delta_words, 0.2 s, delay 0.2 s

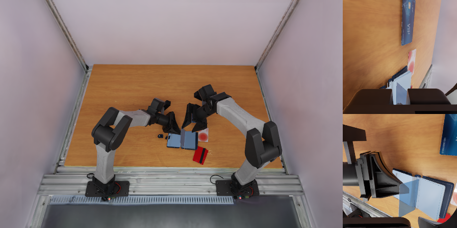R 90 832 399, -55 83 2, 83 55 -6, 61. L 53 909 409, 85 51 -7, 51 -86 -2, 0. Camera 947, 1 86 50, 100 -1 0

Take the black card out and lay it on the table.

R right 1 down 2 near 3 tipaway 0 open 2 L right 6 up 8 away 2 ccw 1
